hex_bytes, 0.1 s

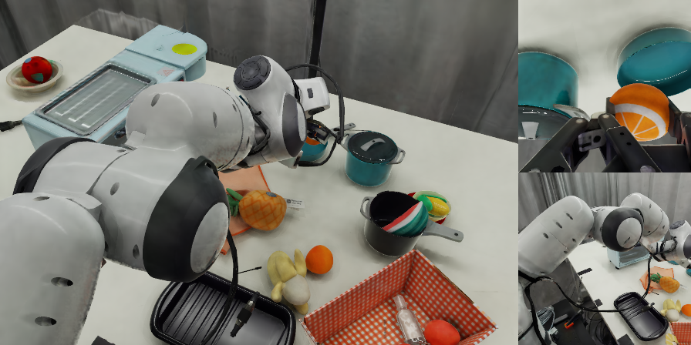R 125 696 814, 41 79 46, -75 0 66, 47. Camera 790, 0 71 70, 100 0 0

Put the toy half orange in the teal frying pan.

7F183080F7EF7F37F0EC6
